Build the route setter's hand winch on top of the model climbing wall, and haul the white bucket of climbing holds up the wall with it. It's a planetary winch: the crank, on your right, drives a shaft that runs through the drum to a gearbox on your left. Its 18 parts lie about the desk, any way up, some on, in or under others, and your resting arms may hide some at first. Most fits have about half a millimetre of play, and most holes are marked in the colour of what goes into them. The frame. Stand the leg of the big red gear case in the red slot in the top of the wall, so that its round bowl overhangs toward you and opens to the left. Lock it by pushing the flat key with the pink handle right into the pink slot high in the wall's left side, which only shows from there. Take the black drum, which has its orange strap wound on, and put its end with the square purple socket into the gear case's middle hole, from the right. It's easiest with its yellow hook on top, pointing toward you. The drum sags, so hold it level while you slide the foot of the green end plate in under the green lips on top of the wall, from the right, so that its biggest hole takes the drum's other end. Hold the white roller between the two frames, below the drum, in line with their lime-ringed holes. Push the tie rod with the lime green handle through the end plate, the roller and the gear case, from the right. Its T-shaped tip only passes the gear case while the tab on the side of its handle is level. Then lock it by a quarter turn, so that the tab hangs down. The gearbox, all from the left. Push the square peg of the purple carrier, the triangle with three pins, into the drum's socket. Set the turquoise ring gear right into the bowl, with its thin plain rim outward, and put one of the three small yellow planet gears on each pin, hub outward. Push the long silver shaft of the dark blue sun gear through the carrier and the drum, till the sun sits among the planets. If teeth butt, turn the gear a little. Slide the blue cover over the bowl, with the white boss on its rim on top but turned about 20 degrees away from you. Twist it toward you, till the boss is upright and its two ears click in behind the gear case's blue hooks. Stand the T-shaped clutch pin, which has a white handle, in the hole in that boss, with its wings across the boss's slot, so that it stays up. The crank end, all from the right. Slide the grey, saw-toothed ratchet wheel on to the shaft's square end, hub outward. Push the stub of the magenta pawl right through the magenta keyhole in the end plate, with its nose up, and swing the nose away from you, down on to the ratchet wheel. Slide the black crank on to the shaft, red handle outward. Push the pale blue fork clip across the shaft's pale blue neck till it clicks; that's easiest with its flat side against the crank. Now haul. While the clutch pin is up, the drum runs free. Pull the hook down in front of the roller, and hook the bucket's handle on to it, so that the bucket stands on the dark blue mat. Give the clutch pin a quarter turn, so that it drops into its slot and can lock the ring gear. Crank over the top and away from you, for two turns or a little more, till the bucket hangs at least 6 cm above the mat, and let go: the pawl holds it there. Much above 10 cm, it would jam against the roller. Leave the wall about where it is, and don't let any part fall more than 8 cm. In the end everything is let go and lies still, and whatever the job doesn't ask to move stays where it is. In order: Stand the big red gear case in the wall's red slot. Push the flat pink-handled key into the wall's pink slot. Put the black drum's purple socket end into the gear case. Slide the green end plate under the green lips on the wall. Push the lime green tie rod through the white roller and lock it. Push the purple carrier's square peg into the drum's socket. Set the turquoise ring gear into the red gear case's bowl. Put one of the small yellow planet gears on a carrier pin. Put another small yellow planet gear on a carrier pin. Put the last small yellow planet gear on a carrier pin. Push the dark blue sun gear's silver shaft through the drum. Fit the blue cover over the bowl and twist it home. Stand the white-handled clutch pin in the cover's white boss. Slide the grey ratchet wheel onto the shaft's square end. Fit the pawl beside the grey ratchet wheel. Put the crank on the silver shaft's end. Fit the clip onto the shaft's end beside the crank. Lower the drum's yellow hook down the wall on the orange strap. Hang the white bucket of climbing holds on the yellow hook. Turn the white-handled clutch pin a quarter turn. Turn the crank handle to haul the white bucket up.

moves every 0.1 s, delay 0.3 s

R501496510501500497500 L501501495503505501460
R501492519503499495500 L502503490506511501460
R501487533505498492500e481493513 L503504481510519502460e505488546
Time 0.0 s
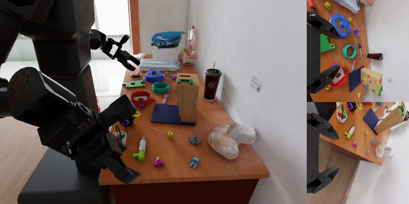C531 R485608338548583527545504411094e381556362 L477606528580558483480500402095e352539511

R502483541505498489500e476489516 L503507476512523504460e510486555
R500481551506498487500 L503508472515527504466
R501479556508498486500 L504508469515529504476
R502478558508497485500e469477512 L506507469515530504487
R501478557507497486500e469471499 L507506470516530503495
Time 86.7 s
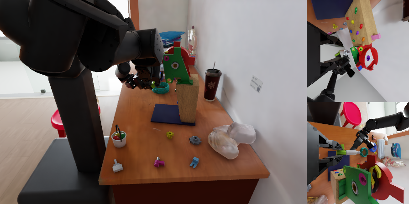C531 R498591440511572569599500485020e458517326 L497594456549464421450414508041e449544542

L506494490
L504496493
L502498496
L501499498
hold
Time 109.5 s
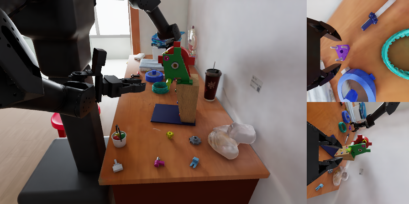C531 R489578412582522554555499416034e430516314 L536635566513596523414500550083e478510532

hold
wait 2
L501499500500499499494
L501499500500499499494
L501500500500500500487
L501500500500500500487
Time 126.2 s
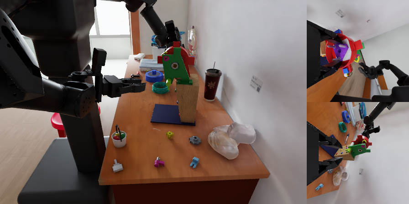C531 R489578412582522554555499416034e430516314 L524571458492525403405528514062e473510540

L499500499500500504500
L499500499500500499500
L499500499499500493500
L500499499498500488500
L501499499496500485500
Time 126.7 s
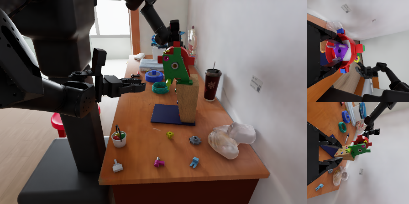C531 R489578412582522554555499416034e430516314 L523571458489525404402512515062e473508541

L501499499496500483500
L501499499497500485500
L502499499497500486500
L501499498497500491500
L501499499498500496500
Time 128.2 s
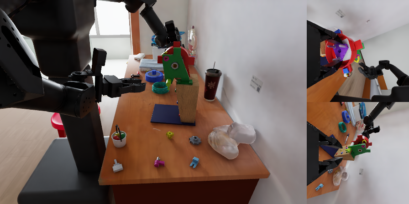C531 R489578412582522554555499416034e430516314 L524571458493524403406530514062e472511541

L498499501499498501500
L498499501
hold
hold
hold
L499499500499500500514
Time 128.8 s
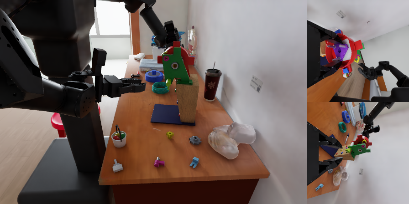C531 R489578412582522554555499416034e430516314 L524571458495523403405529512062e472511541

L499499500499500500512
L498499500500500500510
L498501501500501500505
L497502501
L497503500
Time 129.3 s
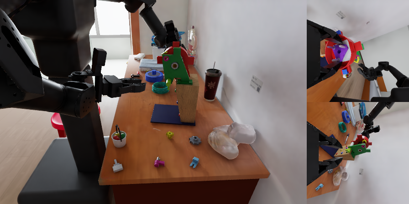C531 R489578412582522554555499416034e430516314 L524570458495522403405529511070e471511541

L498503500
L498503500
L498503500
L498503500
L498503500
L498503500
L498503500
L498503500
L498503500
L498503500
L498503500
L498503500
L498503500
L498503500
L498501510
L499499519
L497503535506500500500
L498508545511498499500
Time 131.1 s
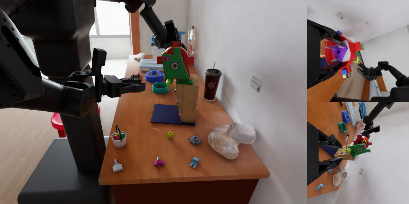C531 R489578412582522554555499416034e430516314 L524570458495522403405530512072e471510542

L495518553520497497500
L489529555528498497500
L487533554532499496500
L486533551532499496500
L484533549532499496500e481463514
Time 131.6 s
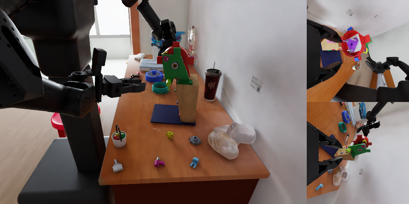C531 R489578412582522554555499416034e430516314 L518578478493544411406526520073e466502550

L483535549532498496500e484468509
L484534546531498496500
L481535547532500497500
L482532543530500498500
L483530539527500498500
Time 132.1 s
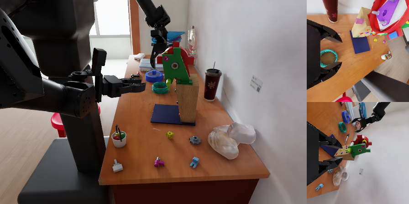C531 R489578412582522554555499416034e430516314 L506602507497591458407513533073e460483555

L488522528520500498500e513501487
L490517519513500499500e509506492
L497508508506499499500
L501502501
L503499500
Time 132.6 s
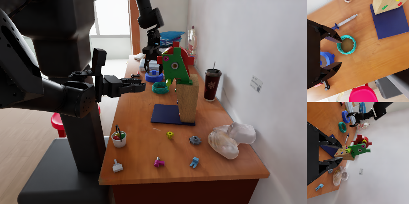C531 R489578412582522554555499416034e430516314 L499615525500600498407501537073e465477549

L504499499
L504499500
L504499500
L504499500
L503499500
hold
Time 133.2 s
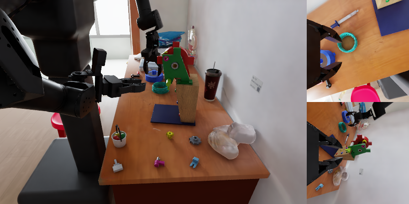C531 R489578412582522554555499416034e430516314 L497616526500600502407499537073e467478547

hold
hold
L501507501500500500460
L501515501500501500460
L498521500499502501460
L498523499499502501478
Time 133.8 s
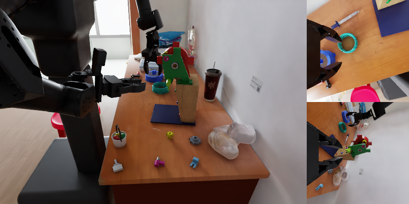C531 R489578412582522554555499416034e430516314 L498617526501600502407500536070e467478547

L498520500500501500491
L498517499
L499515499
L499515499
L498514499
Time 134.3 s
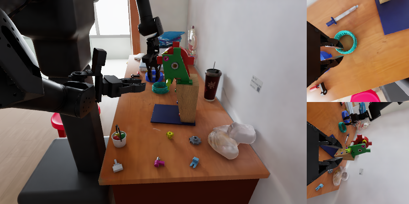C531 R489578412582522554555499416034e430516314 L499626526501600501407501538028e469485546

L498512499
L498507498
L499503498
hold
hold
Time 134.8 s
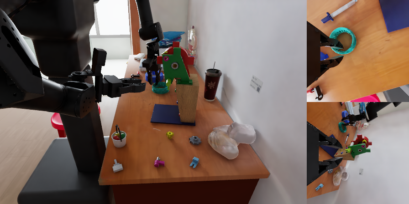C531 R489578412582522554555499416034e430516314 L499632526501600501407501538028e471491545

L498501499
L498501499
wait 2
L499500500500500501472
L499500500500500501472
L500500500500500500480
L502500500500500499491
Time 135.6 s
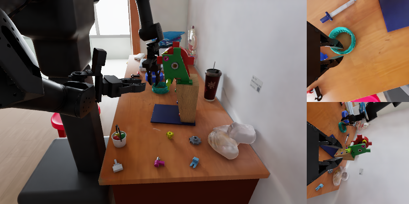C531 R489578412582522554555499416034e430516314 L498632526501600501407500538024e471491545

L500500501500500500495
L500500501500500500495
L500500501500500500495
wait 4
L500490500
L499481500
L503466495495499501495
L505456490490498502495
